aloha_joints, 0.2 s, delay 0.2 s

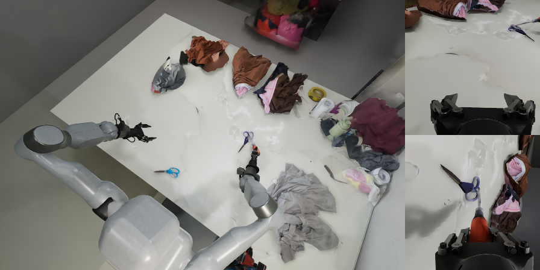R joints 39 68 -130 82 45 -18 34, 738 -167 89, 88 19 -43, 36 30 88, 34. L joints 66 43 12 -114 -100 -15 21, 418 412 220, 66 -34 -67, -47 -89 0, 88. Camera 120 -162 1367, 36 25 -90, 57 -82 0
[1.158, 0.754, 0.208, -1.992, -1.753, -0.264, 0.366, 0.99, 0.677, 1.195, -2.274, 1.432, 0.784, -0.318, 0.585, 0.39]

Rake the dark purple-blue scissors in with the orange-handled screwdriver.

[1.158, 0.754, 0.208, -1.992, -1.753, -0.264, 0.366, 1.00, 0.700, 1.136, -2.276, 1.538, 0.764, -0.362, 0.631, 0.00]
